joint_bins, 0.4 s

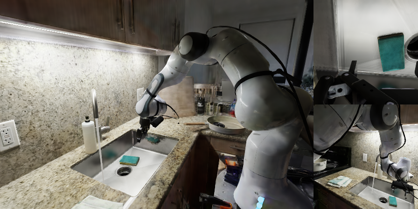R joints -37 44 11 -107 -1 161 -31, 614 -283 -1, 21 2 -98, -6 100 0, 87. Camera 122 516 474, 42 -88 -25, -90 -43 -1

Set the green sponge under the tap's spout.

139 154 129 156 121 123 122 255
